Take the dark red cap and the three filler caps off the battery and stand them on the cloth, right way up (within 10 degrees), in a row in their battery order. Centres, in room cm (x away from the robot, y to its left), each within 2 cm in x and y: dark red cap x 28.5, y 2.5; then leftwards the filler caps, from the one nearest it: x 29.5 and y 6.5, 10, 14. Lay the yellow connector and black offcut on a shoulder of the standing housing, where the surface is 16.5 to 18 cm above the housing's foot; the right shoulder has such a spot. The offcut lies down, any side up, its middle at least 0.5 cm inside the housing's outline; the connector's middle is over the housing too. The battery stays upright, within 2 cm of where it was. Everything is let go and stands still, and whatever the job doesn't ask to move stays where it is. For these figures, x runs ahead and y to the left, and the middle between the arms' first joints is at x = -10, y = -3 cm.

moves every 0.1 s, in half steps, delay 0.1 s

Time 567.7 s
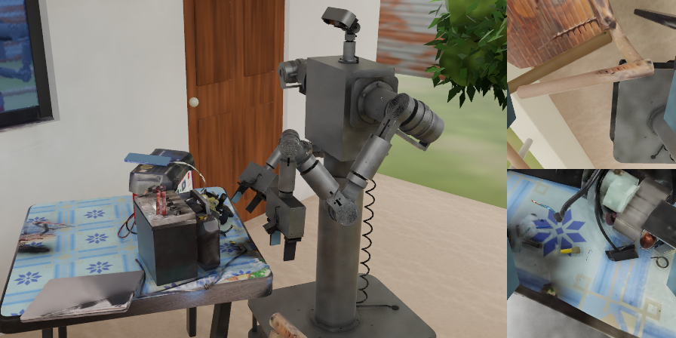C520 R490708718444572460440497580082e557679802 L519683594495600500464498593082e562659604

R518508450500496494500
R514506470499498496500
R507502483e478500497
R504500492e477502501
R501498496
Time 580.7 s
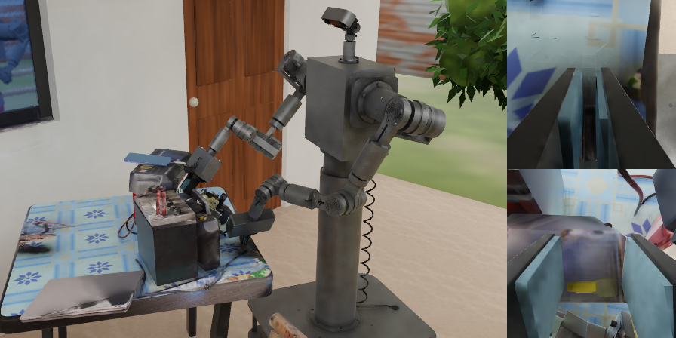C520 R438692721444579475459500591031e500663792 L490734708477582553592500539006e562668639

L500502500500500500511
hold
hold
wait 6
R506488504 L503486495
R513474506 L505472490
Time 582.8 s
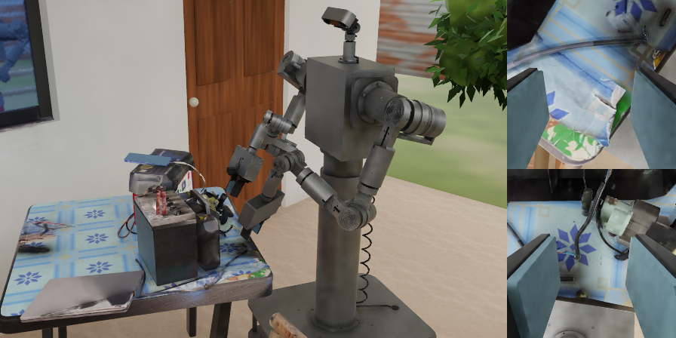C520 R486695711460589479461504592036e516666779 L497703660468592524555497584050e569671621

R573580479503500491500 L507456410492468494508
R558580479503500491500 L504464429494474496506
R520586483503500495500 L502476453497482497500
R482590483501500497500e483500512 L502486474497490499500
R469580489e471494507 L502492487
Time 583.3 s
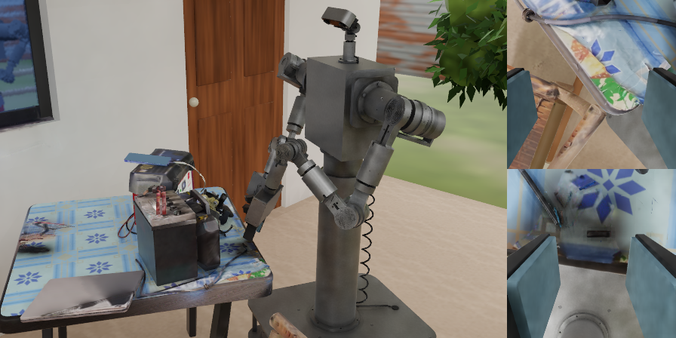C520 R497719705467592481462505592036e522669779 L499695643468594512535500594058e566668617

R464568493
R477546495
R489528499
R496512499
Re487494500
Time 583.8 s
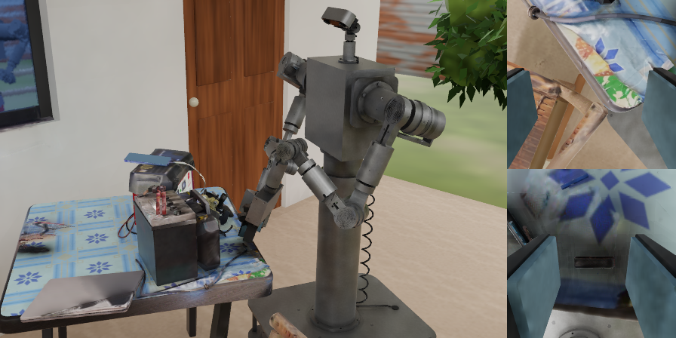C520 R491730704466592482462504592036e518668780 L499695642468594512535500594058e566668617

Re487494500
hold
hold
hold
R497508499
R495516497
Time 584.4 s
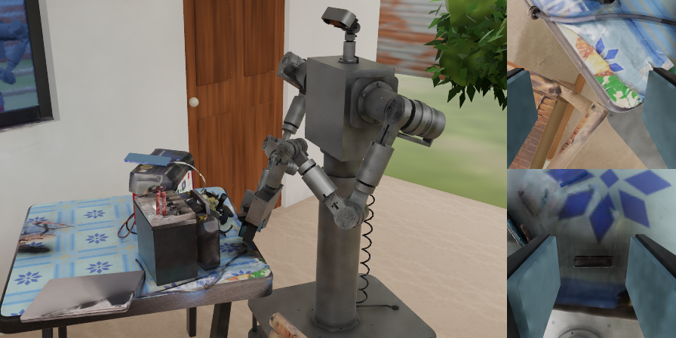C520 R491731704467592481462505592036e517667780 L499695642468594512535500594058e566668617

R491520499
R491522499
R496516499e482490497
R497510499e479488499
R494502500500500500483
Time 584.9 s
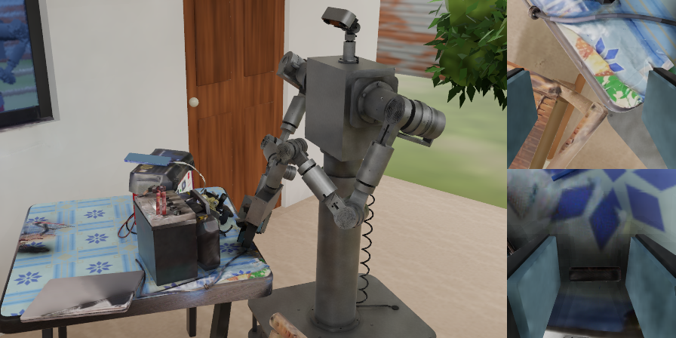C520 R490735703467592481461505592036e516667780 L499695642468594512535500594058e566668617

R498500501500500500483
R500500500500500500493
R500500500500500500495
R500500500500500500495
R500500500500500500495
R500500500500500500505
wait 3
R504486501
R508474504
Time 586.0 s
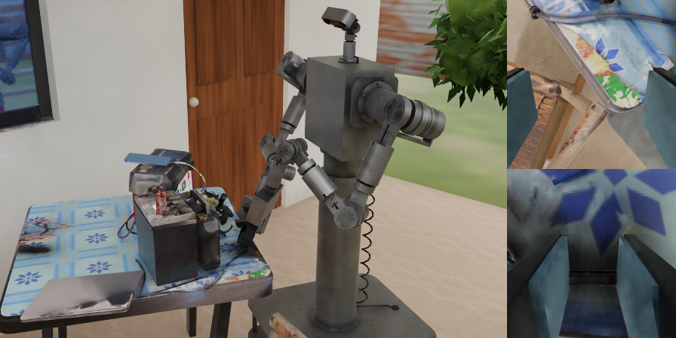C520 R490734703467593482462504592024e514666780 L499695642468594512535500594058e566668617

R518450509
R526426515
R516416516
R506412517e470482497
R469416521500498500500e450472501
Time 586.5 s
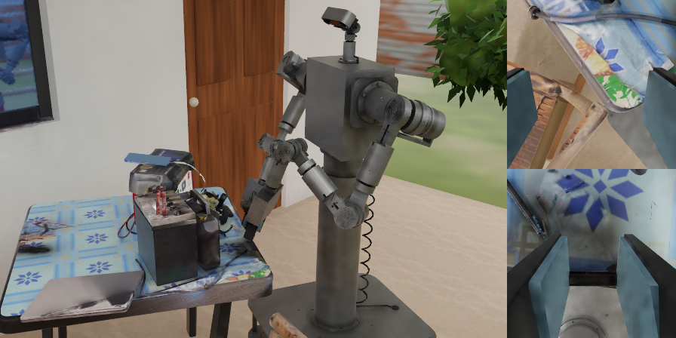C520 R494715708467593482462505592024e510664781 L499695642468594512535500594058e566668617

R430418525
R411422529503500501500
R402424529
R398426529501500502500
R395430527503498503500
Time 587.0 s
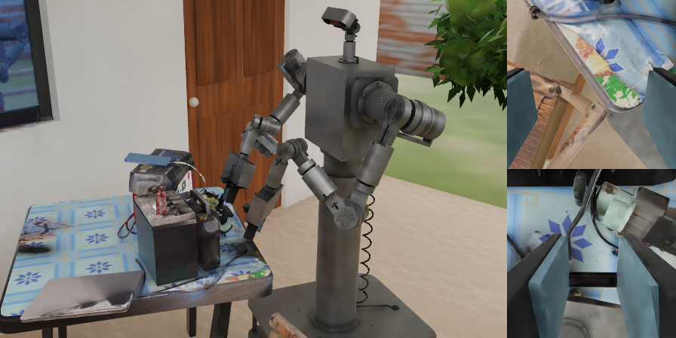C520 R474696715467593483460503592024e496656784 L499695642468594512535500594058e566668617

R395436526
R395442526
R412452522
R430462516501500502500
R453476511
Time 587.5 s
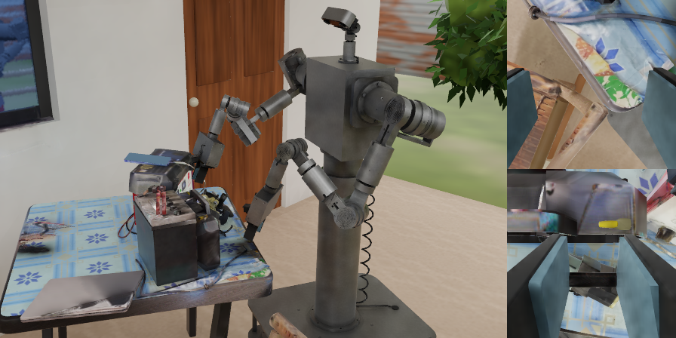C520 R446680721466593484459501591024e483643788 L499695642468594512535500594058e566668617

R473486507e500496494
R489494504e505504490
hold
hold
hold
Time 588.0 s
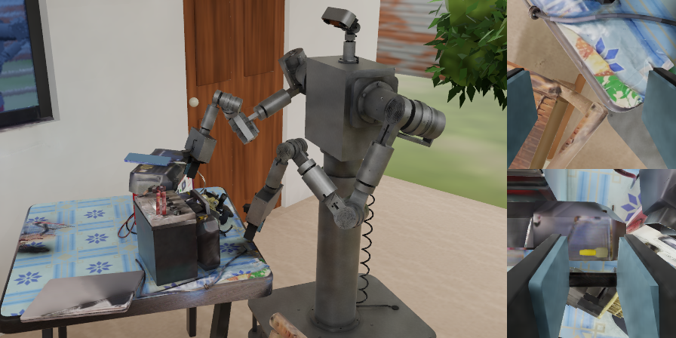C520 R442678722465592484459500591024e482641787 L499695642468594512535500594058e566668617

hold
R495508497
R490518495
R481534493
R474548490
R477544493
R484536495e513512487
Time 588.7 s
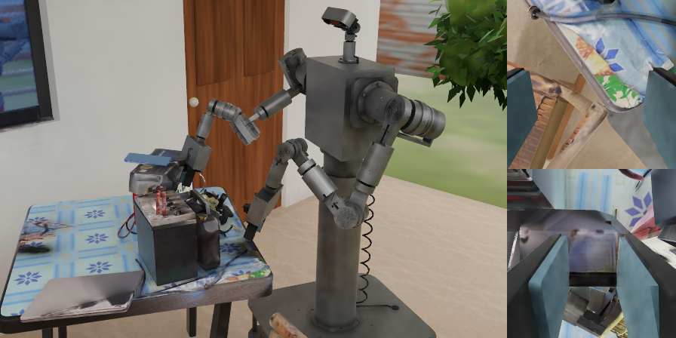C520 R437687720466592484459501591024e483643787 L499695642468594512535500594058e566668617

R487532494e515512487
R492530494
R493520498
R498512501
R500506500502500499514
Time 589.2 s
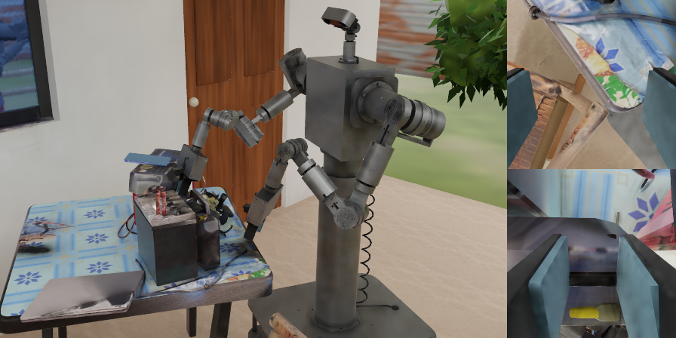C520 R435693719466592484459501591024e485645786 L499695642468594512535500594058e566668617

R500500500502500499506
hold
hold
hold
hold
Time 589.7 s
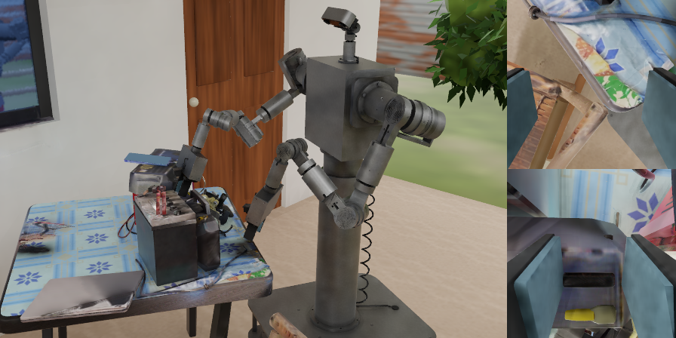C520 R435693719465593485459500591031e485645786 L499695642468594512535500594058e565667617

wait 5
R504488501 L491490505501500502500
R507474502 L484482509501498504500
R514456512497500505500 L468458519503494510506
R523440520496500508500 L452438526505494515506
R536458541492500520500 L436426537507494521506
R547482561486500530500 L427422547508490525500
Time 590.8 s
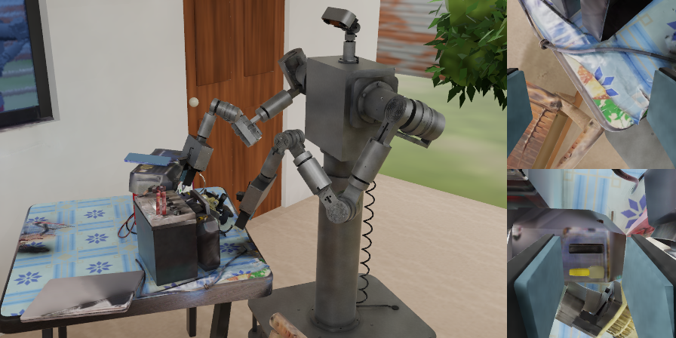C520 R440682724457588482460499592031e487649794 L488682648457589513530500596066e559664621

R559502584483500537507 L418430558509492529500
R565508599480500542507e590602629 L413440564508494531500e471474509
R563520610484500537510e606586640 L413458570508494531500e480484504
R558526614487500531508 L411474571507496534500
R550528616488502529517 L413488576507498534500
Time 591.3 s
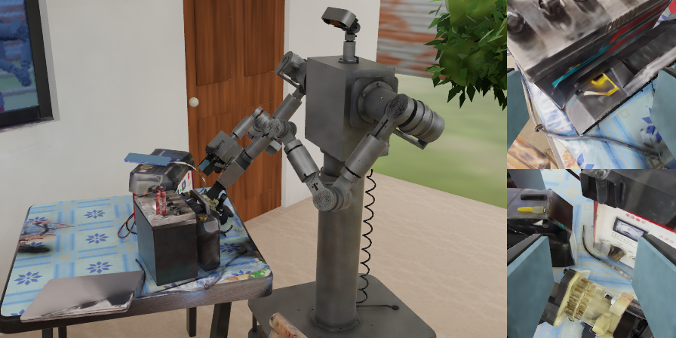C520 R455682750428562469460500592045e508666827 L463667665430570516523501597067e552658628

R543532621492502526515 L414498580508498531500
R538534618494500521517e621460667 L414506572507498527500
R533532615493500519512e614436646 L415510561505498523500e486486528
R527530598495502516511 L425512541503500516491e477476514
R523526579500500513508 L436512523501500510491
